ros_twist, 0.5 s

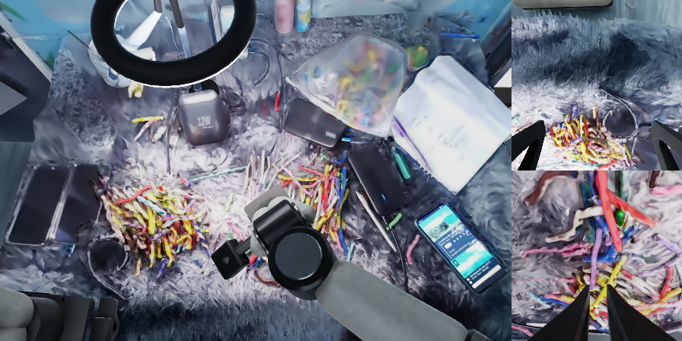R 463 -95 58, 11 -15 -98, 81 59 0, 14. L 306 174 154, 3 -2 -100, 3 100 -2, 89. Camera 310 -79 683, 38 6 -92, 5 -100 -5

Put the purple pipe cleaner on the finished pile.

right_twist: {linear: {x: -0.003, y: -0.010, z: -0.030}, angular: {x: -0.02, y: 0.01, z: 0.00}}
right_gripper: {position: 0.013}
left_twist: {linear: {x: 0.000, y: 0.000, z: 0.000}, angular: {x: 0.00, y: 0.00, z: 0.00}}
left_gripper: {position: 0.089}
